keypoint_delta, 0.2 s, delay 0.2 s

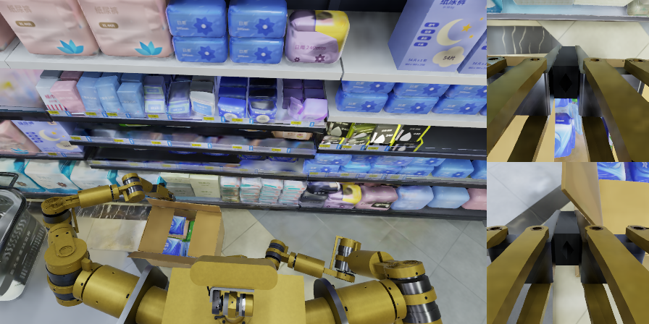R -166 1385 335, -72 69 13, 10 -8 99, 0. L -374 1341 667, 22 95 23, 97 -20 -11, 0. Camera 1728, 0 83 56, 100 0 0

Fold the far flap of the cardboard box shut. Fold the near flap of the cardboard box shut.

R500490517502502503503502502 L495504480502499503502499503
